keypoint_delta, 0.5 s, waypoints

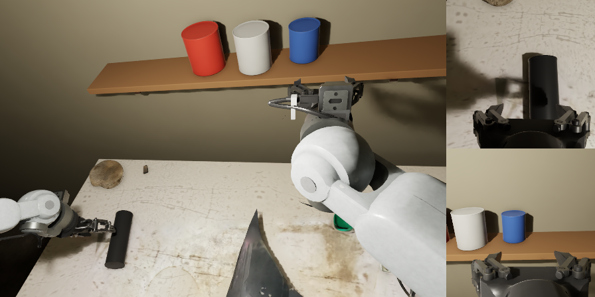R 137 380 515, 18 26 95, 98 0 -19, 89. L -578 803 440, -1 96 27, 100 -1 5, 89. Camera 894, -15 72 68, 98 20 0

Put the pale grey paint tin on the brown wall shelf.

R500500500500500500500500500 L529500500499501497500500496
